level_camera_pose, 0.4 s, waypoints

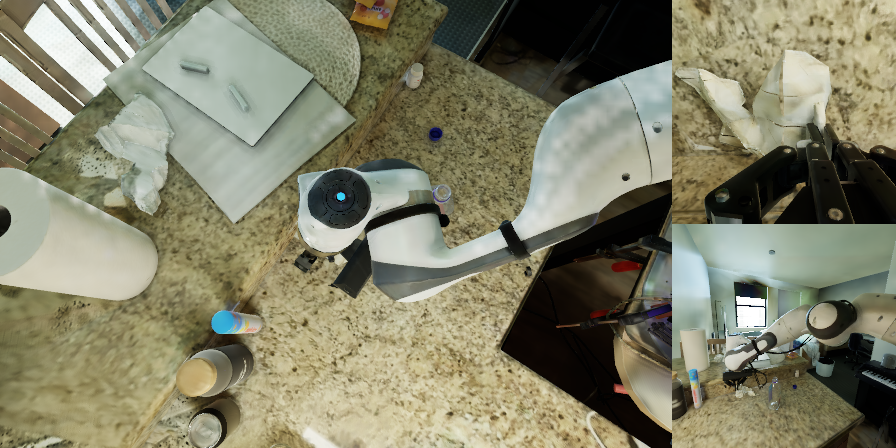R -37 752 165, -11 99 5, -56 -2 -83, 8. Camera 821, 0 96 27, 100 0 0
R491688291489599505444498417008

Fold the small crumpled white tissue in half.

R493664287493600504444500417000
